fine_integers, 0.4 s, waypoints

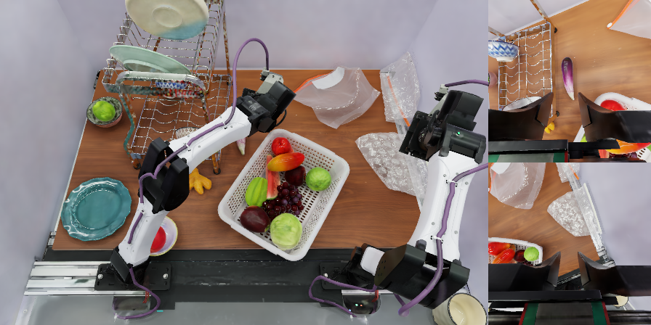R 260 -420 253, 58 -25 -77, -40 -91 0, 38. L 433 -16 157, 76 10 -64, -12 -95 -29, 53. Camera -171 13 954, 49 -1 -87, 0 -100 1
26020,-42043,25280,27755,-5867,9901,3816,43327,-1577,15731,-26366,3454,-12073,5311

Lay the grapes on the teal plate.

26009,-42056,25277,27750,-5875,9903,3718,31040,-7458,19426,-29143,9839,-10612,5652
